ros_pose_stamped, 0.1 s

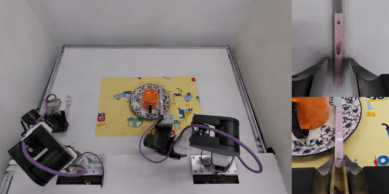R 213 -74 25, 97 -2 -25, -2 -100 -2, 12. L 197 435 18, 63 3 -77, 6 -100 0, 35. Camera -111 12 851, 49 0 -87, 0 -100 0
right_pose: {position: {x: 0.2130, y: -0.0736, z: 0.0249}, orientation: {x: -0.791, y: 0.015, z: -0.612, w: 0.000}}
right_gripper: {position: 0.0120}
left_pose: {position: {x: 0.1972, y: 0.4349, z: 0.0181}, orientation: {x: -0.941, y: -0.026, z: -0.338, w: 0.009}}
left_gripper: {position: 0.0353}

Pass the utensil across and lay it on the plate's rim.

right_pose: {position: {x: 0.2139, y: -0.0739, z: 0.0240}, orientation: {x: -0.790, y: 0.015, z: -0.613, w: -0.002}}
right_gripper: {position: 0.0000}
left_pose: {position: {x: 0.1951, y: 0.4333, z: 0.0143}, orientation: {x: -0.943, y: -0.027, z: -0.331, w: 0.008}}
left_gripper: {position: 0.0364}
